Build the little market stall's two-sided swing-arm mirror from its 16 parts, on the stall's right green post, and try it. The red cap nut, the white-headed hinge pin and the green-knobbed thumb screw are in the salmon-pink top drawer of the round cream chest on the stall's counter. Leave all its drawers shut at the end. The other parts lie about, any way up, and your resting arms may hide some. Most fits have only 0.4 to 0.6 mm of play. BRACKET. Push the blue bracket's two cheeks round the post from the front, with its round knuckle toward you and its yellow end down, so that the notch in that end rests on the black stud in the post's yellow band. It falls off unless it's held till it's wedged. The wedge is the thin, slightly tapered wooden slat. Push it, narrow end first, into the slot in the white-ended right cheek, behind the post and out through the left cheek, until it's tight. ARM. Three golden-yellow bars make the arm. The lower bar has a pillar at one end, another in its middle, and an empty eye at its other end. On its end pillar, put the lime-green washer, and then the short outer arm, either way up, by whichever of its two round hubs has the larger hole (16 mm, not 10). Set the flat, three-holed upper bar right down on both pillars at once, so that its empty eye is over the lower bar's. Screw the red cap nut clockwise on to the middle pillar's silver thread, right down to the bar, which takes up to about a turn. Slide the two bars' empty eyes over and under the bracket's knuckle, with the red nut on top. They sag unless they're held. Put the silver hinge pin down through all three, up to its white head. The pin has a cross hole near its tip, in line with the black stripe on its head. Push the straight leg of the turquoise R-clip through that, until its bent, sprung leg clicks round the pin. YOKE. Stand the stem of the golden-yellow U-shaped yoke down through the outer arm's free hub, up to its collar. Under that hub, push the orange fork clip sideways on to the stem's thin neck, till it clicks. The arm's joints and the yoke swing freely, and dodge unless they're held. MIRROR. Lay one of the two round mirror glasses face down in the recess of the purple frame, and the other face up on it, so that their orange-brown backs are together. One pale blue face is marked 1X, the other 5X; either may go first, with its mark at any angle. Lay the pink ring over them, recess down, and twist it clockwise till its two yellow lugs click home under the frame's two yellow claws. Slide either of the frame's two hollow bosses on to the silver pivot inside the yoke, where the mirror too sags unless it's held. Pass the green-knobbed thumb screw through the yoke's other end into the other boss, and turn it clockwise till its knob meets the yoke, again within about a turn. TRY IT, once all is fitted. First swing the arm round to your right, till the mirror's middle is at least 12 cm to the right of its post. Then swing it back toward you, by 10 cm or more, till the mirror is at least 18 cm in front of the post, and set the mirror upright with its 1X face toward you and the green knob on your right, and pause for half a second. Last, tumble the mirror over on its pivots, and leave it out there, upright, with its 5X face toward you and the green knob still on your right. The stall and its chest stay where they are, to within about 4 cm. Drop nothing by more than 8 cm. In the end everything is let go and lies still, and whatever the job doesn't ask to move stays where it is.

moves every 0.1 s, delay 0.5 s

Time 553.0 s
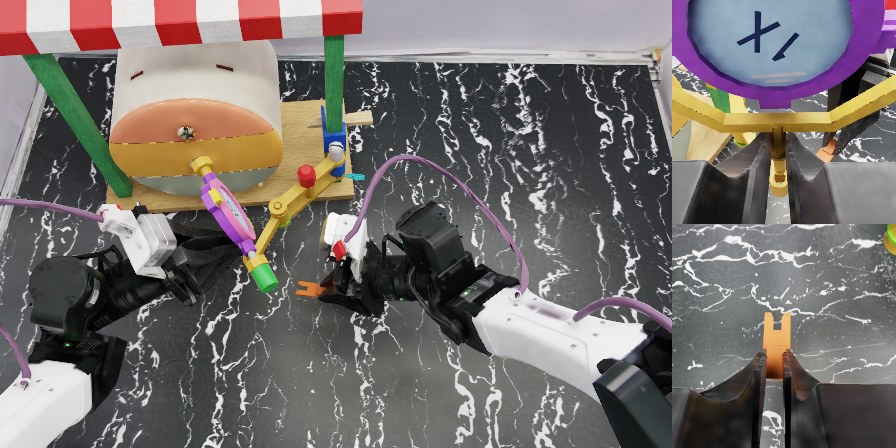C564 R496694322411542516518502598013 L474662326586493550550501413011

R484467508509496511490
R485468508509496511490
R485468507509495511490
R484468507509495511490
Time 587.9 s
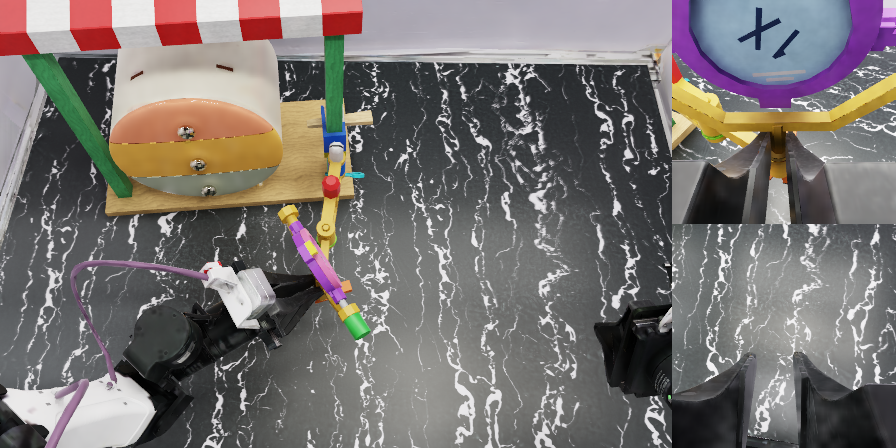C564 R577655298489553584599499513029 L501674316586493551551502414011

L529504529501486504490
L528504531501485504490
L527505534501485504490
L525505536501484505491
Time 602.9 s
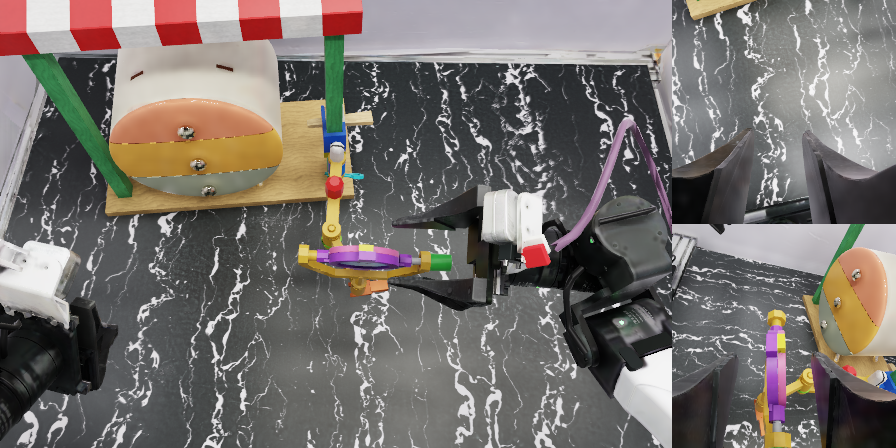C564 R517640313400499509509474596056 L438655299520557580597498477036

R500498499
hold
hold
hold
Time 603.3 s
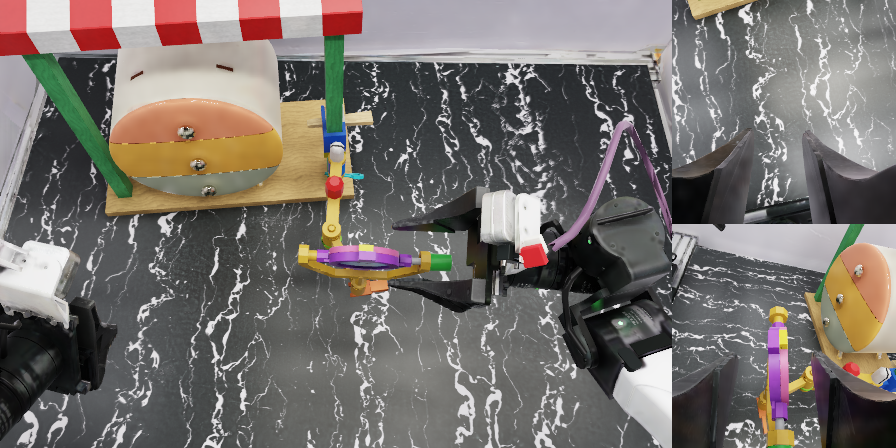C564 R517640313400499509509475596056 L437655299520557580597498477036

R498505503500498500500
R497510506500496501500
R493513507500495501500
R491515506500495501500
R493508502501497501500
R493504499502497502500
R493503499502498502500
R493505500502498501500
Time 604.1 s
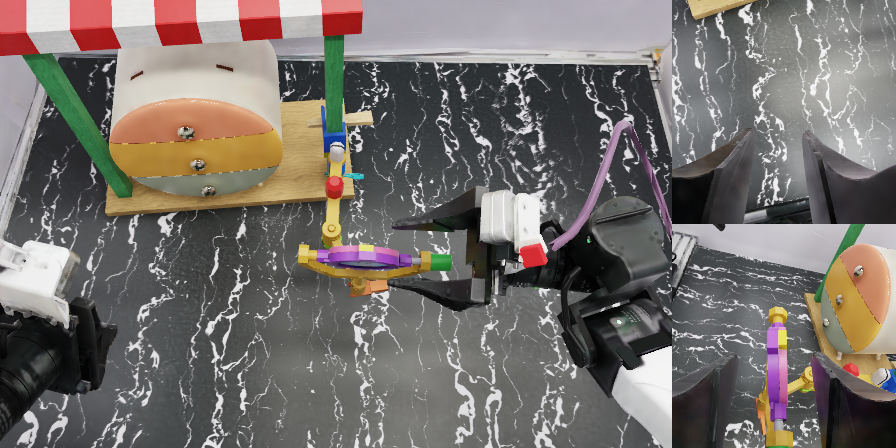C564 R517641314400499508508474596056 L437655299520557580597498477036

R493508502
R493508503
R493508504
R495506504
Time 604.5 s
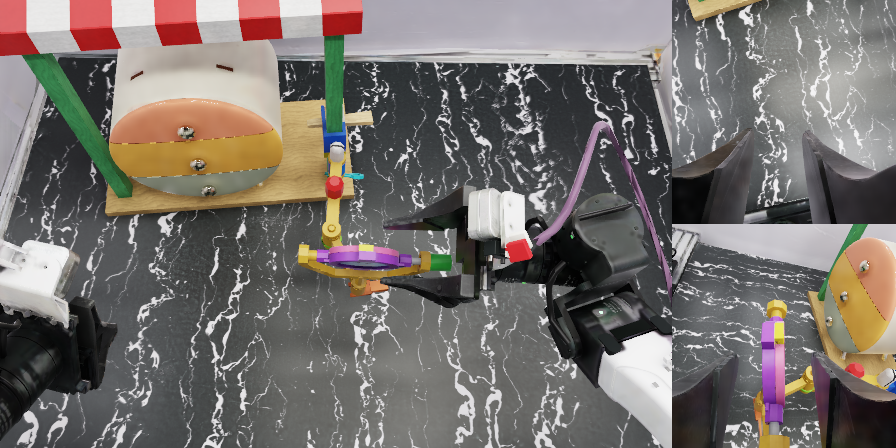C564 R515644315400499506506474596056 L437655299520556580597498477036

R496503503
R498502503
R498502502
R498502502
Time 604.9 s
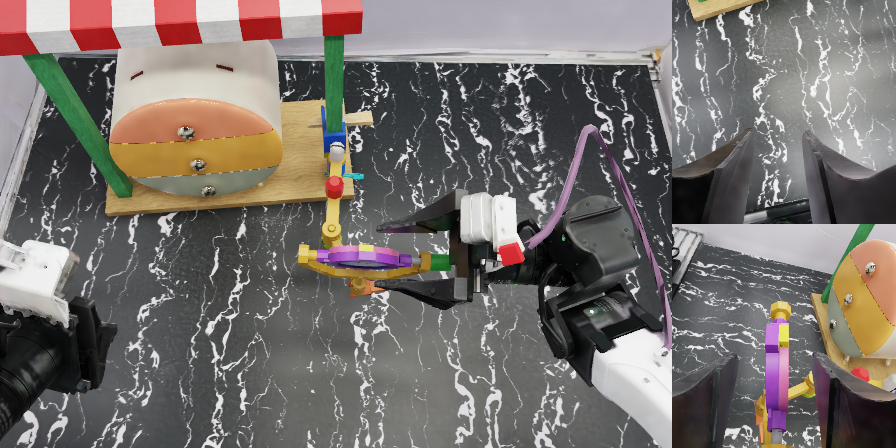C564 R513646315400499505505475597056 L437655299520556580597498477036

R498502502
R498502502
R499501502
hold
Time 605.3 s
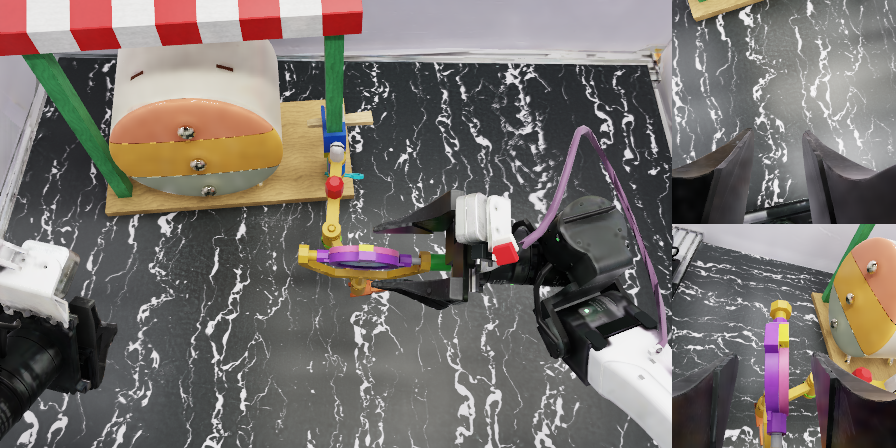C564 R513647315400499505505475597056 L437655299520556580597498477036

hold
hold
hold
hold
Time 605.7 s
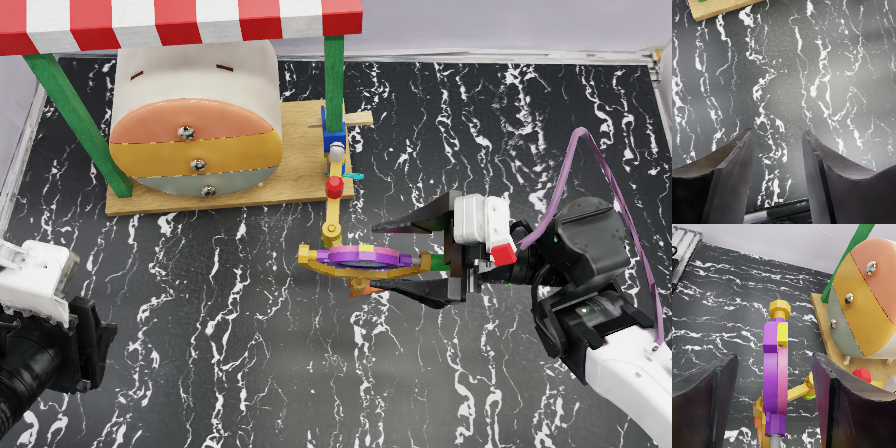C564 R512647316400498505505474596056 L437655299520556580597498477036

R500500500500500500460
R500500500499500500460
R500500500499500500462
R500500500499500500489
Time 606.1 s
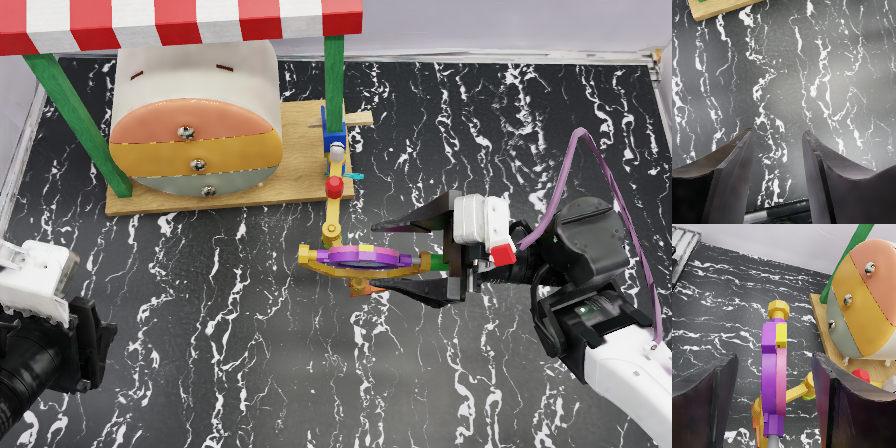C564 R512647316400498505505474596056 L437655299520556580597498477036

R500500500500500500491
R500500500500500500492
R500500500500500500492
R501500502494500500490
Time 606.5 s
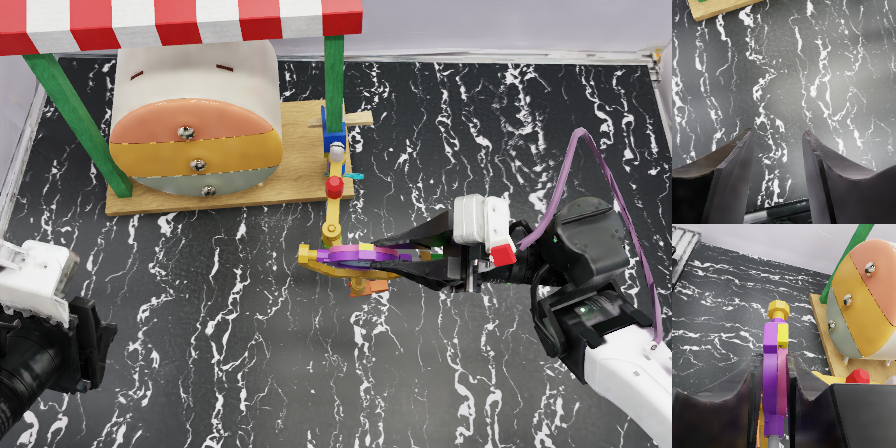C564 R512647316400498505505474596017 L437655299520556580597498477036

R502500504489500500490
R502499505485500500490
R501499506481499500490
R501499506479499500490
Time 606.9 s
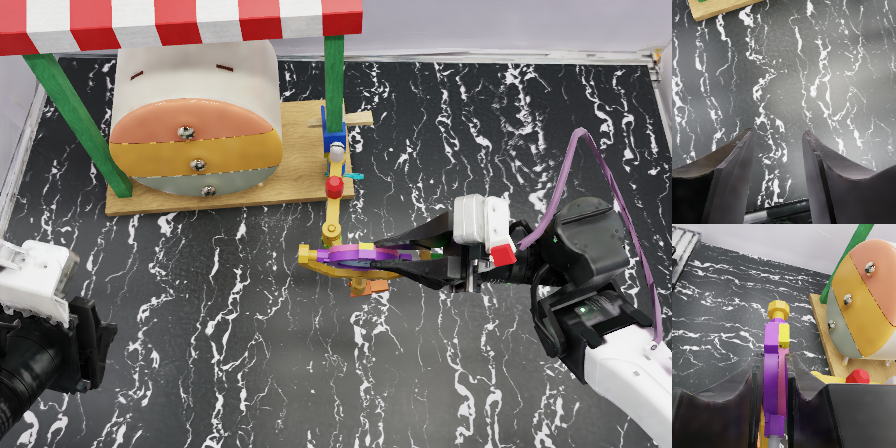C564 R512647316400498505505474596016 L437655299520556580597498477036

R502499507478499500490
R502499505483499500490
R502499503488499500490
R502499501493499499490
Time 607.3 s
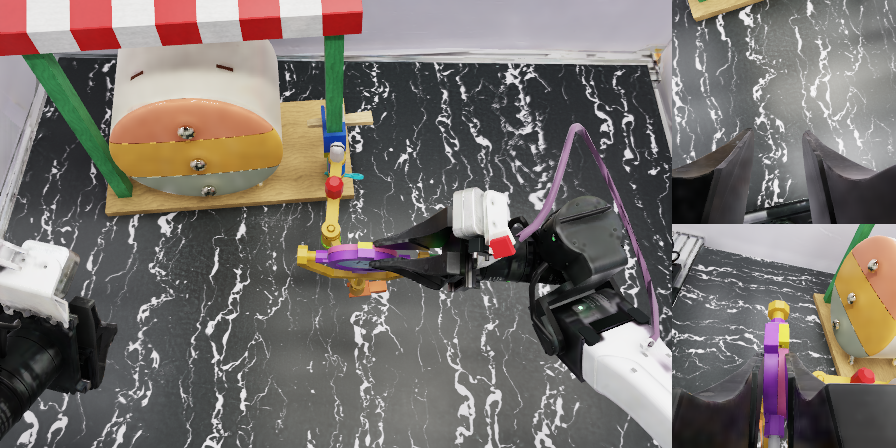C564 R512647316400498505505481598016 L437655299520556580597498477036

R502499501495499499490
R502499501496499499490
R502499501496499499490
R502499501496500499490
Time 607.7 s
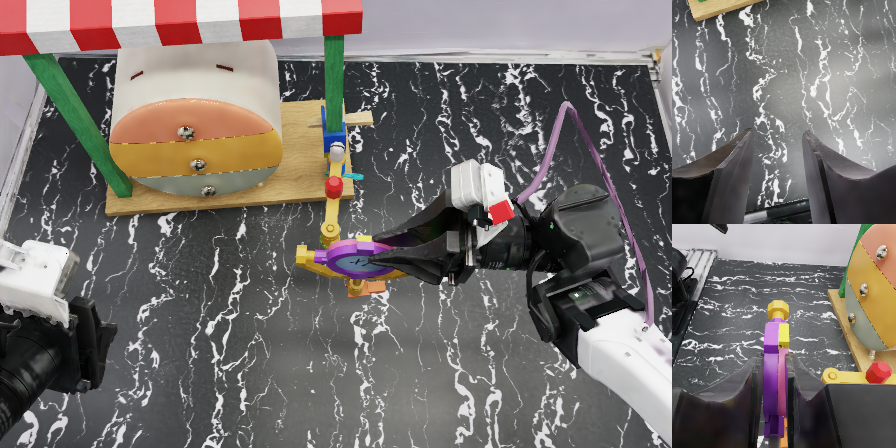C564 R512647318400497505505496600016 L437655299520556580597498477036

hold
hold
hold
hold
